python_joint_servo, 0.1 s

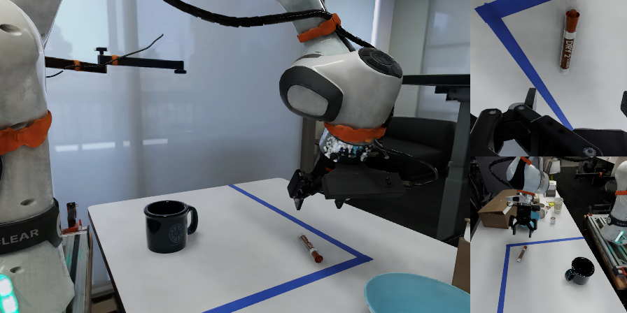R joints 11 21 -13 -129 62 140 -128, 545 62 122, 14 50 -86, -97 26 0, 89. Camera 117 -469 370, 39 90 -21, 92 -39 3
arm.servo_j([0.189, 0.360, -0.221, -2.253, 1.080, 2.449, -2.241])
arm.gripper.move(0.089)

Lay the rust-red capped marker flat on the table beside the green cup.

arm.servo_j([0.188, 0.371, -0.223, -2.239, 1.077, 2.443, -2.238])
